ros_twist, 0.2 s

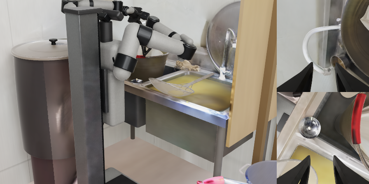R 351 100 464, -5 32 -95, 85 52 13, 35. L 528 302 597, 81 7 -58, -58 -5 -82, 33. Camera -1024 -1238 954, 66 67 -36, 71 -70 0

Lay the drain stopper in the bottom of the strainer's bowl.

right_twist: {linear: {x: -0.074, y: 0.002, z: -0.101}, angular: {x: -0.49, y: 0.00, z: -0.02}}
right_gripper: {position: 0.035}
left_twist: {linear: {x: 0.000, y: 0.000, z: 0.000}, angular: {x: 0.00, y: 0.00, z: 0.00}}
left_gripper: {position: 0.034}
